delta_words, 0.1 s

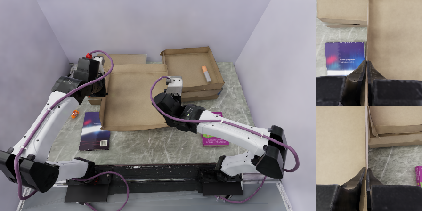R 66 627 408, 0 42 91, 100 -3 2, 2. L -233 609 437, -1 74 67, 100 -2 4, 1. Camera 858, 2 86 52, 100 -2 0

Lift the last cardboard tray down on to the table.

R right 29 up 3 near 29 cw 2 close 2 L right 8 down 14 near 27 tipnear 2 ccw 4 tipleft 2 close 1
